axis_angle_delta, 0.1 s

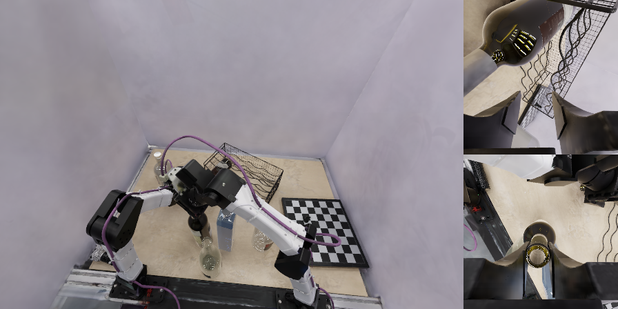R 198 112 293, 23 55 -80, 92 -40 0, 28. L 426 94 113, 68 -50 -54, 50 -23 84, 47. Camera -94 -27 873, 70 3 -72, 8 -100 3

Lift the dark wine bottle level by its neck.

right position: 0.0 0.0 0.0; gripper: 0.0
left position: 2.5 -0.6 2.2; rotation: -0.06 -0.97 0.25 7.1; gripper: 4.6
